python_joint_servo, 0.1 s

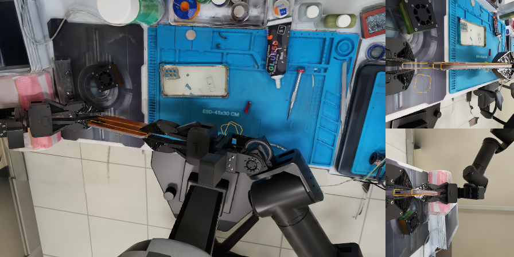R joints -5 -25 38 -111 -10 10 56, 269 130 118, -9 98 -20, 100 10 0, 8. L joints 37 58 12 -101 18 -13 -67, 254 286 27, 6 -78 -62, -100 -8 0, 10. Camera 527 -64 733, -34 13 -93, 15 -97 -19
right.servo_j([-0.080, -0.437, 0.658, -1.933, -0.181, 0.174, 0.971])
right.gripper.move(0.008)
left.servo_j([0.641, 1.017, 0.203, -1.766, 0.306, -0.232, -1.162])
left.gripper.move(0.010)

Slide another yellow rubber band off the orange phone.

right.gripper.move(0.000)
left.servo_j([0.643, 1.014, 0.208, -1.758, 0.310, -0.235, -1.163])
left.gripper.move(0.042)
